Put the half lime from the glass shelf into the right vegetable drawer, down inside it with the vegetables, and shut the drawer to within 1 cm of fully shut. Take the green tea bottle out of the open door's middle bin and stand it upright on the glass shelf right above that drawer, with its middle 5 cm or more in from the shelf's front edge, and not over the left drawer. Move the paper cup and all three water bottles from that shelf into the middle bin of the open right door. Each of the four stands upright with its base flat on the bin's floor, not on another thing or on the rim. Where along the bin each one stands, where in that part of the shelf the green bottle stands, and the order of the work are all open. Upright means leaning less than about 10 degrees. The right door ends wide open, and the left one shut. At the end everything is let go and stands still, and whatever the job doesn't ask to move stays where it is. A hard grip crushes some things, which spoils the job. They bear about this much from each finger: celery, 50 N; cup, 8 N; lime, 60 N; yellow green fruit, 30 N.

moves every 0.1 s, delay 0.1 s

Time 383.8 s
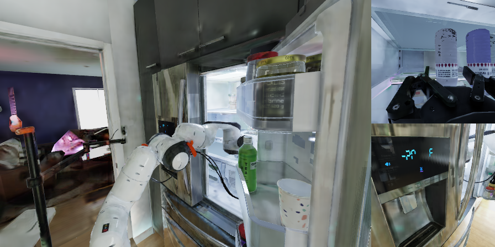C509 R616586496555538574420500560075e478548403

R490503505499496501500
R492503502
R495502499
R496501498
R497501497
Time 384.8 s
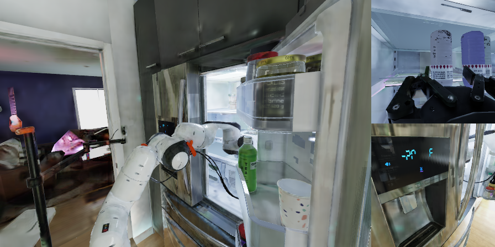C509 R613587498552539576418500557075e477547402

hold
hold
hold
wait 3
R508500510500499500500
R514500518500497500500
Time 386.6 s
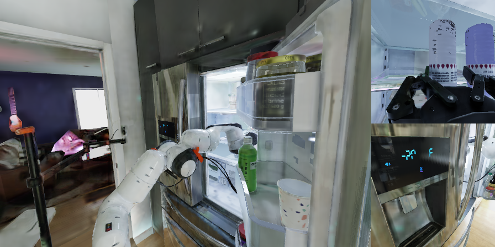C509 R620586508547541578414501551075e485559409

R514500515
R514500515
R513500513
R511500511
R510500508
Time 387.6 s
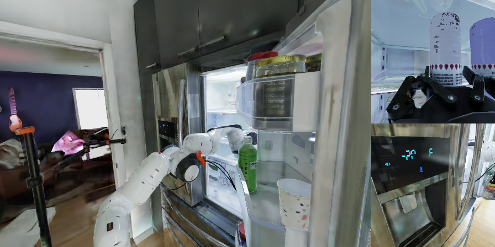C509 R623587512547540579414500551075e488565412

R503497502
R502497500
R501498499
hold
hold
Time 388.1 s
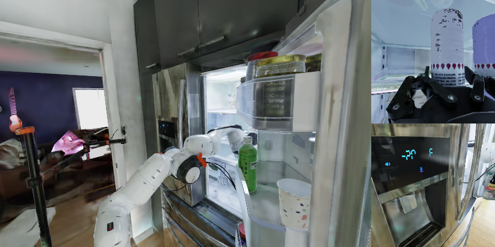C509 R624586513548539579414501552075e489568413

hold
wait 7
R499501499500500501460
R499500499500500501460
R499500499500500500460
R499500499500500500460
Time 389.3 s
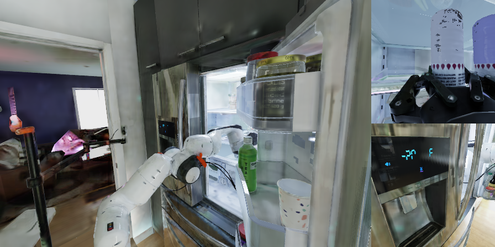C509 R624586513548539579414500552058e489568413

R499500499500500500460
R499500499500500500460
R499500499500500500460
hold
hold
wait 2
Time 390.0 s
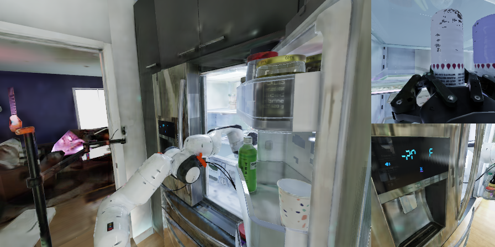C509 R624586513548539579414500552058e489567413

R499493500
R500485500
R500485500
R500485500
R500485500
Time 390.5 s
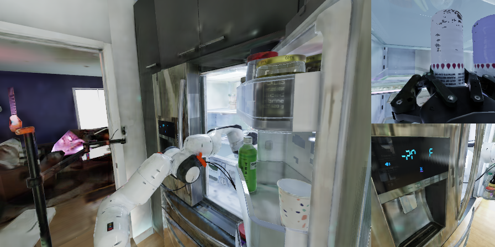C509 R624586513548540578415500552058e488567413

R500485500
R500485500
R499485501
R499487502
R500490503
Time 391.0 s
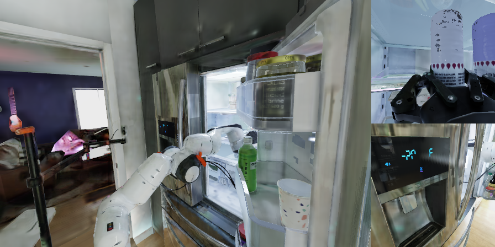C509 R624584512548540578415500552058e488566413

R501495503
R501500502
R502502502
R502503502
R502502502
R502502502
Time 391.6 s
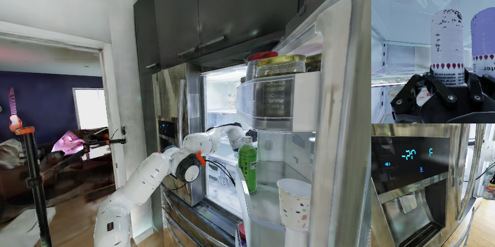C509 R623582513547540579414500552058e488566413

R502501501
R502500501
R502500500
hold
hold
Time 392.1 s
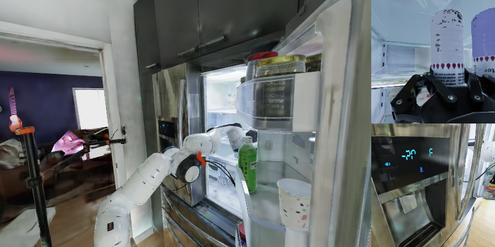C509 R624583513547540579414500552058e488566413

hold
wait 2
R490498489500502500490
R480496478499505501490
R469495467498507502490
R466495469498505502490
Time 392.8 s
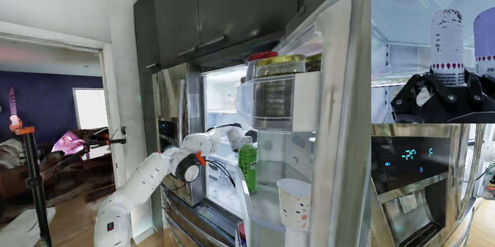C509 R624582510552539576417499556058e486563412

R457493465497504502490
R452493462496504502490
R448495458495505502490
R452498464495504501490
R450496464495503501490
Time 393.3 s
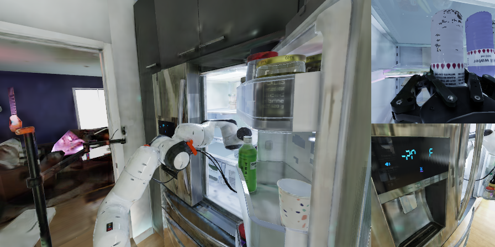C509 R615577501557540572422498563058e476548406

R448494464495503501490
R446491461495504501490
R453493466496503501490
R451490466497503502490
R451489466497503502490
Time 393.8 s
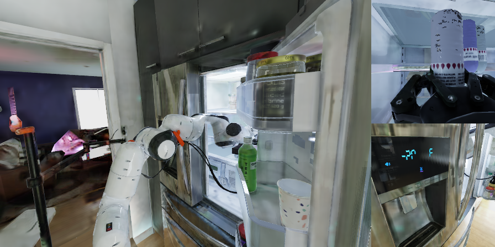C509 R603572492559543568425500566058e463537400

R449486465497504502490
R455489469497503502490
R454488468497504502490
R454488466496504502490
R452487463496505502490
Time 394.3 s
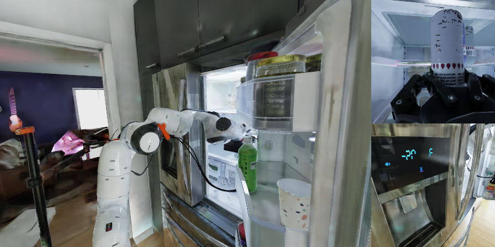C509 R591565485561544566427499568058e450530395

R458490467496504502490
R457489466497504502490
R456489465496504502490
R453488463496504502490
R459492467496503502490
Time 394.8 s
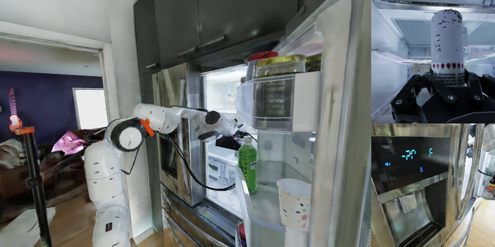C509 R581558478564545563430499572058e438526390

R457492465497503501490
R457492463497503501490
R455491460496504501490
R461494465496503501490
R461493463496504500490
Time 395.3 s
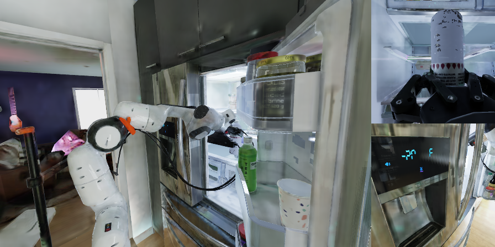C509 R569550468566545559434499575058e423525384

R461494461497504500490
R459493458497505499490
R465497463497504499490
R465497460496504498490
R466497458496504498490
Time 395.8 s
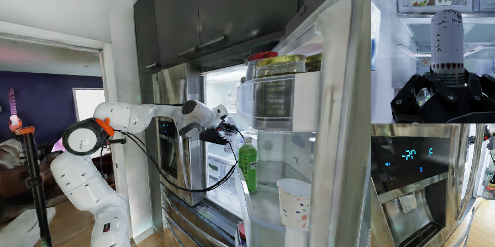C509 R559544458570544557437501578058e409526379

R465496453497505497490
R470498459497504498490
R470499456498505497490
R471499454498505496490
R471499450498505495490
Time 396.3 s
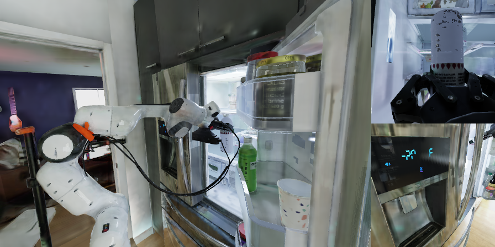C509 R551539446574540553441503580058e396530375

R476501457497505495490
R476501455497505494490
R476500453497505493490
R477499448497505492490
R480500455496504492490
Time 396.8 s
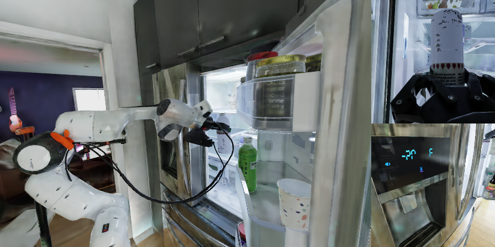C509 R545536434579536550445504583058e386535371

R480500454496504492490
R479500454496505491490
R478499450496505490490
R481501457496504492490
R480501456496504492490
